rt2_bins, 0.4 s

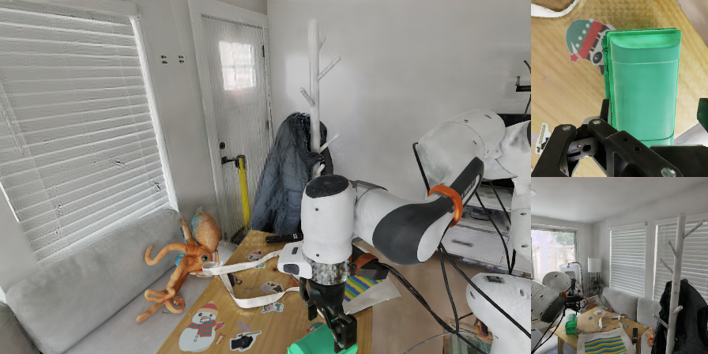R 376 200 117, -2 0 -100, -85 53 1, 81. Camera 262 575 629, 50 -79 -37, -86 -51 -6

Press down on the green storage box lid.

0 128 128 101 128 128 128 1
